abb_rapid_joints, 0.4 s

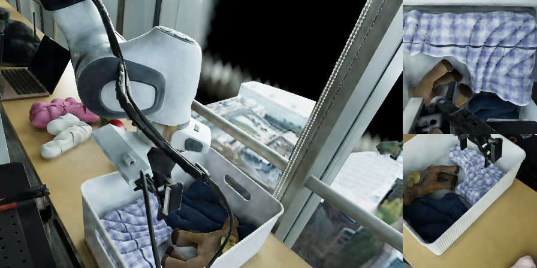R joints -5 14 -4 -134 1 149 -16, 511 -85 148, 0 1 -100, -9 100 1, 88. Camera 293 -411 554, 61 63 -48, 78 -58 22
MoveAbsJ [-5.4,14.1,-4.2,-134.1,1.3,148.6,-15.6], vmax, fine, tool0;
g_MoveTo 88.2;

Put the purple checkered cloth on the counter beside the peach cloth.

MoveAbsJ [-5.4,20.4,-4.2,-134.2,1.9,154.5,-13.7], vmax, fine, tool0;
g_MoveTo 88.4;
